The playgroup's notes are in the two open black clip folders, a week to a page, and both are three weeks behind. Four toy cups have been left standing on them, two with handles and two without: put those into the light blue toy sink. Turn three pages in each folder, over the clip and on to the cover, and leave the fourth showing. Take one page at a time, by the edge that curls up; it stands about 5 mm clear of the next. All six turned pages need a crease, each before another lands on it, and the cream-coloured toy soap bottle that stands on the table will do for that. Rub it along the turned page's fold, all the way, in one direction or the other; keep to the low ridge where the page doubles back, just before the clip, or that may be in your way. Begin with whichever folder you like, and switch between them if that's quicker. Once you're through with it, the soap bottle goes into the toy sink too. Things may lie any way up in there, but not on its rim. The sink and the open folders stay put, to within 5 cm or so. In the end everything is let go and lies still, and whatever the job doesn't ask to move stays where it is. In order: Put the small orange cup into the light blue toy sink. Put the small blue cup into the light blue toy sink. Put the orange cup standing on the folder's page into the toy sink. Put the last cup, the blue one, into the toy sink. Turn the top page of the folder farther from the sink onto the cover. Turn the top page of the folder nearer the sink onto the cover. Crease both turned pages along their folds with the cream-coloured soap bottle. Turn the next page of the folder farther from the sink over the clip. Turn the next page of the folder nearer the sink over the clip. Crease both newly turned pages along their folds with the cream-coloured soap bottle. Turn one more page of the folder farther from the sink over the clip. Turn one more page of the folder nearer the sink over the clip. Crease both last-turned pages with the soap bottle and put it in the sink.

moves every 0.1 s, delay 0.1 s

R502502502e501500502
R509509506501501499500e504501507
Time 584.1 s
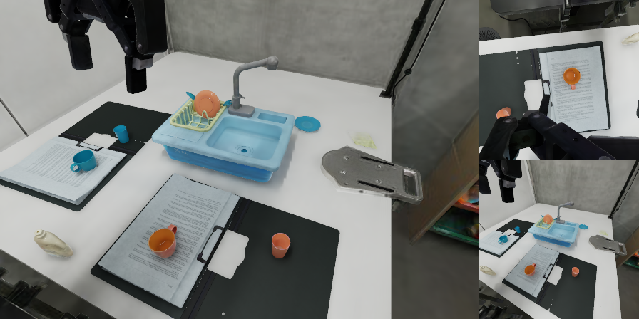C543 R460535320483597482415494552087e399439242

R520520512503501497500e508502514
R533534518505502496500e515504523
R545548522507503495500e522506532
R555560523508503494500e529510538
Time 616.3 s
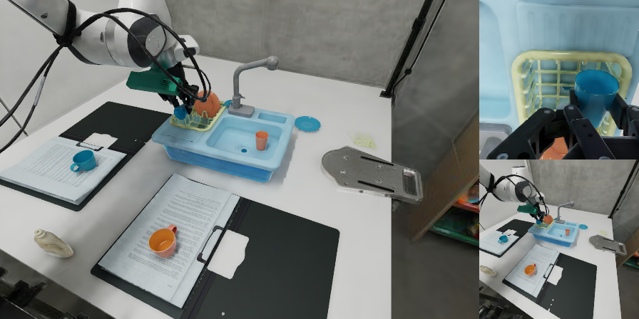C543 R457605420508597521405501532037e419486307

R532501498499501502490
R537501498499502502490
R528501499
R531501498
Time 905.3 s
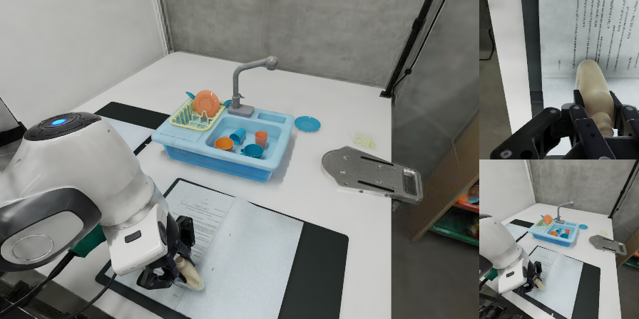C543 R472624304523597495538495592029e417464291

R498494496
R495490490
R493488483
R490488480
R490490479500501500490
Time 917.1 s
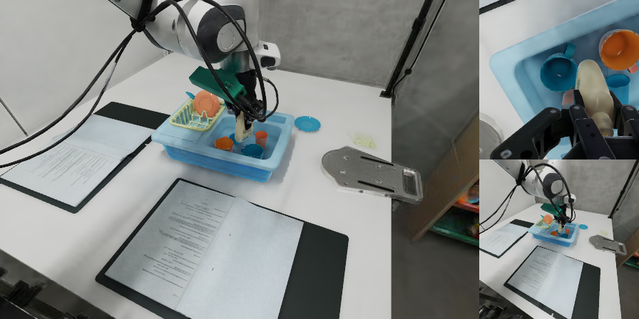C543 R501600395506599509427498568028e431487301

R503503517502496500490
R502503515501497500490
R502503515501497501490
R502503516501497501490
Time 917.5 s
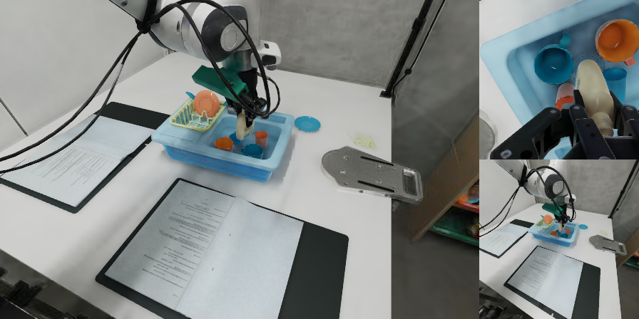C543 R502601398506599510426498567028e432491303

R502503517501497500490
R501503515
R501503512
R500502509
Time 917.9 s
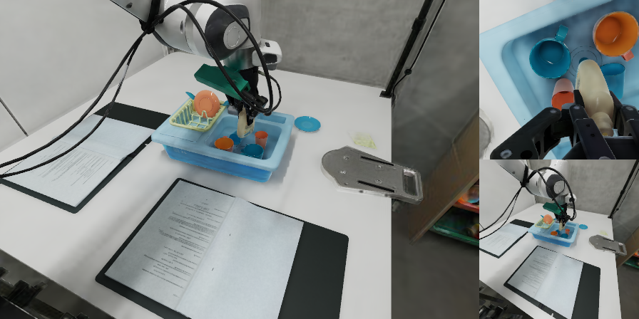C543 R503602401506599510425498566028e433494304

R499501507
R499500506
R499500506
R499500505
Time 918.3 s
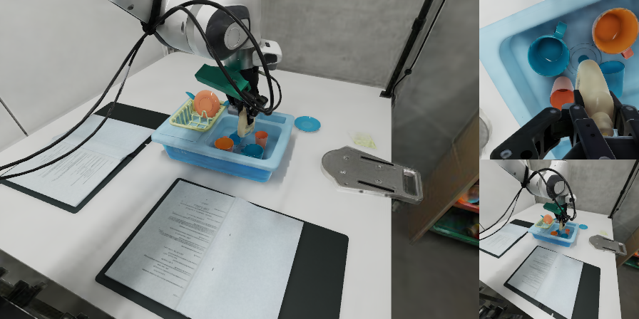C543 R503602402506599510425498566028e433495304

R499501503
hold
hold
hold
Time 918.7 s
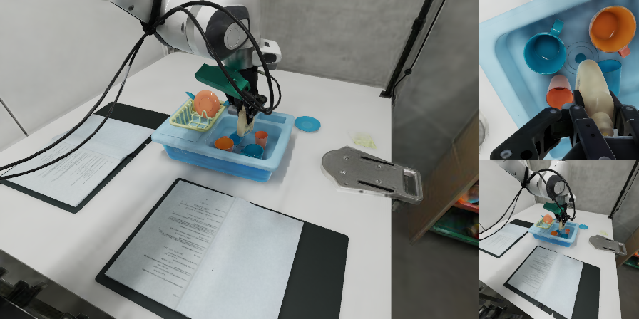C543 R502602403506599511424498565028e433496304

hold
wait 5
R500507500
R500515501
R501522501
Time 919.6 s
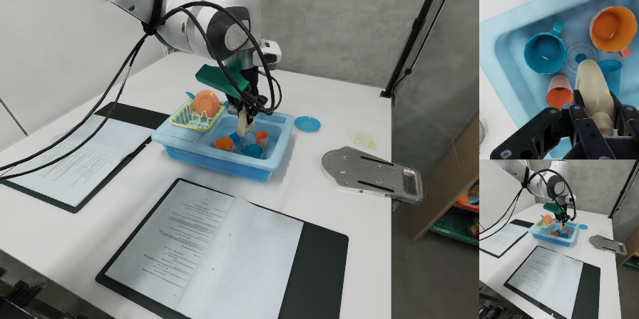C543 R502603403506599510424498565028e433497304

R501527503
R503528504
R504526506
R504519506
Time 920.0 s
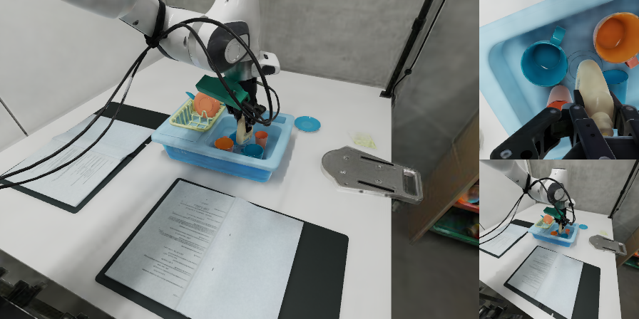C543 R502610402505599509424498565028e434500305

R504515506
R504512506
R504511506
R503511506
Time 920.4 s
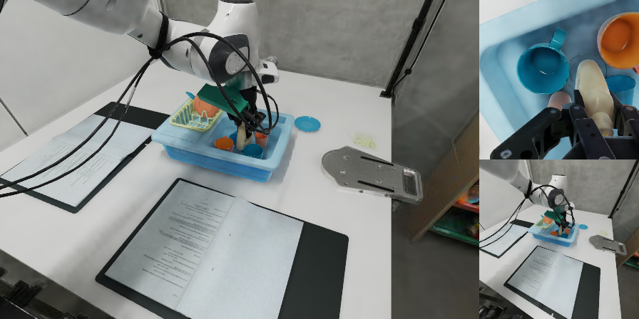C543 R502615402505599509424498565028e434504306

R503511505
R503511505
R503511505
R503508505
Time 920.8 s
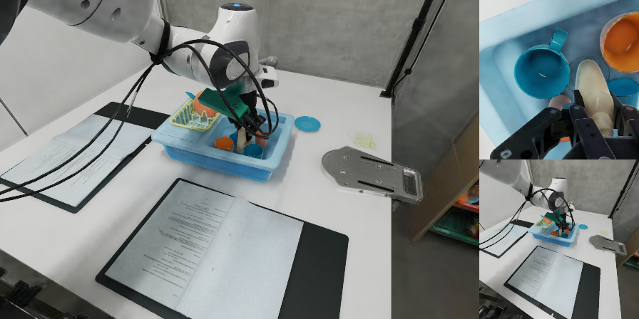C543 R502617402505599509424498565028e435506306

R503505505
R502502505503501500514
R502502505503501500513
R501502504502501500513
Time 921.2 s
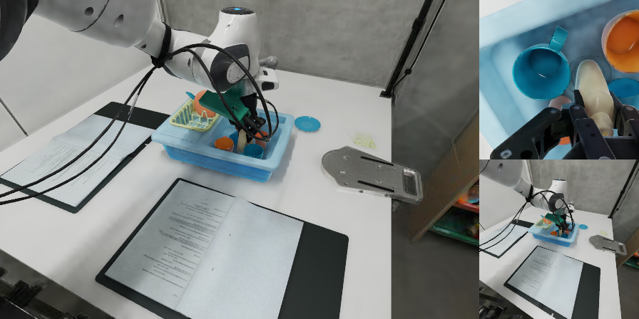C543 R503619403506599510424498565032e435508306

R500501502501501500506
R499501502
hold
hold
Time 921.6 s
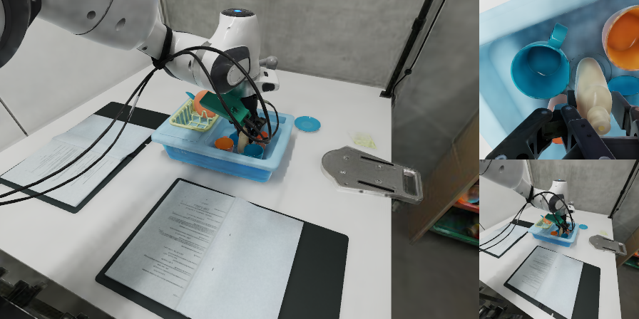C543 R503619403506599511424497565041e435508306

hold
hold
hold
hold
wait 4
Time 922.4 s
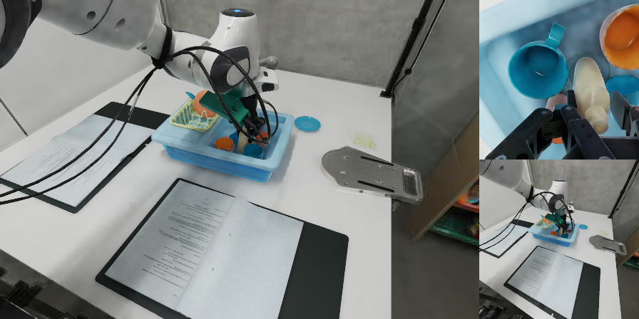C543 R503619404506599511424497565041e435509306

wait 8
R500488499
R500476499
R500457498
R498441497
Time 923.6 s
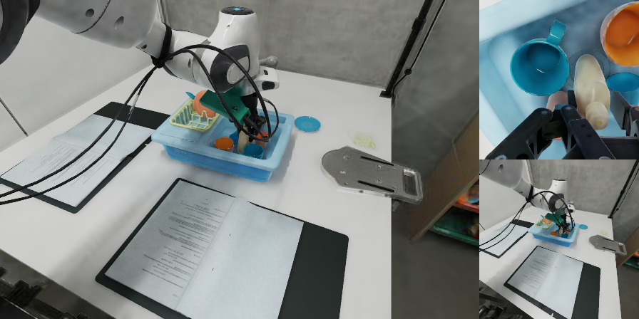C543 R504616405507599512424498565041e434506306

R492430487
R486426476498500503500
R477432458497500503538
R470439443497499503538
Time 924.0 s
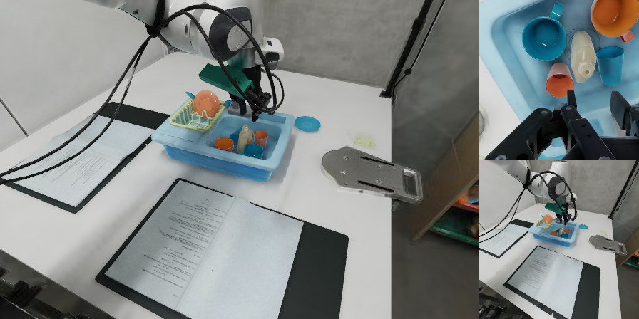C543 R505599406508599514425497566043e433497304

R471460448497499503535
R474476459498498503526
R479490471498498502516
R484498481499497501507
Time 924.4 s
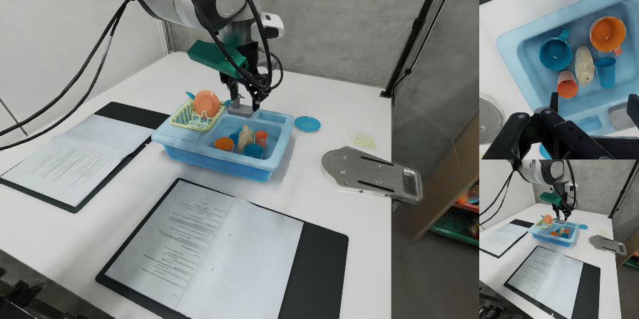C543 R501587396507599512426497567076e430481299

R488500487499497501500
R490499490500497501500
R492498490
R493499491
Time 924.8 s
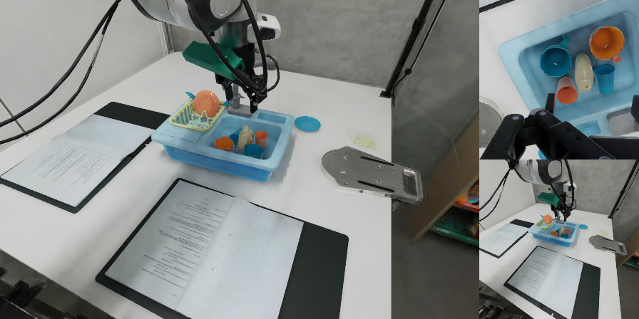C543 R499586394506599512425497566079e428477297

R494501494
R496502497
R498502500
R500502502
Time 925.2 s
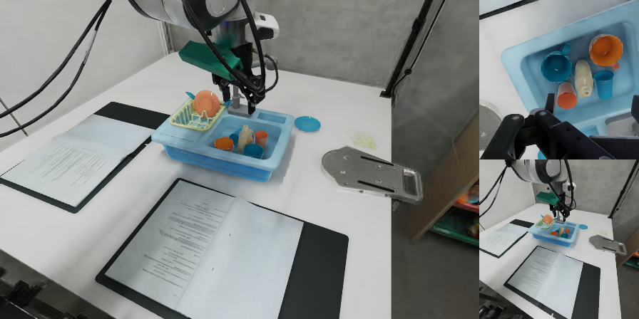C543 R498586391505599511424497565079e428475296

R501502503
R501501503
R502501503
R502501502
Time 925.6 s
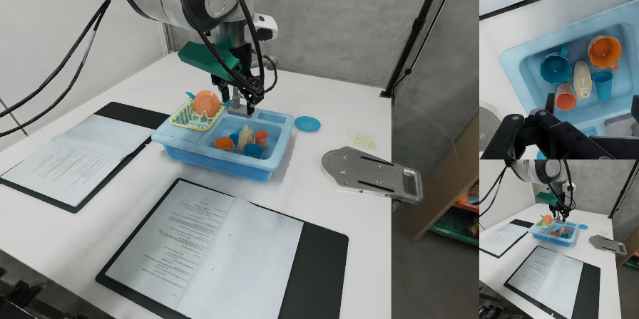C543 R497586392505599511424497565079e428475296

R502501502
R502501502
R502501502
R502501502
R502501502
R502501502
R502501502
R502501502
R502501502
R501501501
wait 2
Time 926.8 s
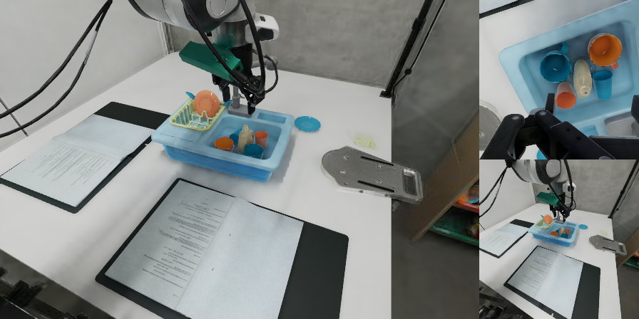C543 R498586392505599511424496565079e428476296

hold
hold
hold
hold
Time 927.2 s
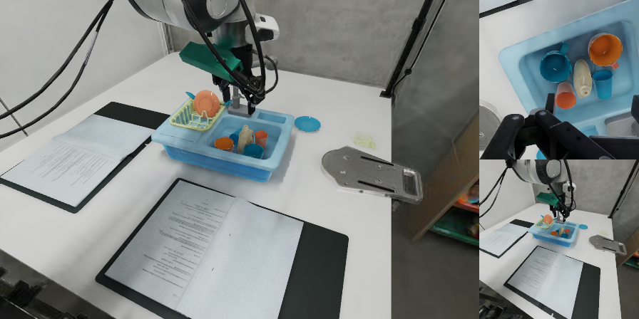C543 R498587392505599511424496565079e428476296

done
